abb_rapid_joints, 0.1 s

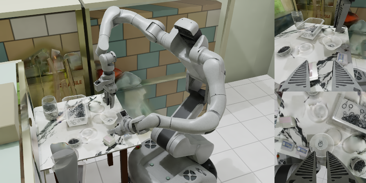R joints 95 -72 -164 -126 158 -38 -57, 341 -295 140, 1 -1 -100, -5 -100 1, 33. L joints 8 40 61 -104 -25 32 -50, 434 -126 99, -6 -77 -64, -100 8 0, 79. Base. Camera 1199 959 1276, -54 -62 -56, -75 66 0
T_ROB_R: MoveAbsJ [95.0,-71.7,-164.3,-126.1,157.9,-38.2,-57.0], vmax, fine, tool0;
T_ROB_R: g_MoveTo 32.7;
T_ROB_L: MoveAbsJ [8.0,39.6,60.6,-103.8,-25.3,31.7,-49.9], vmax, fine, tool0;
T_ROB_L: g_MoveTo 79.0;
Set_base [0.0,0.0,0.0];

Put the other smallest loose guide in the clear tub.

T_ROB_R: MoveAbsJ [95.0,-71.7,-164.5,-126.1,158.0,-38.2,-56.9], vmax, fine, tool0;
T_ROB_R: g_MoveTo 32.6;
T_ROB_L: g_MoveTo 80.0;
Set_base [-0.1,0.2,0.0];
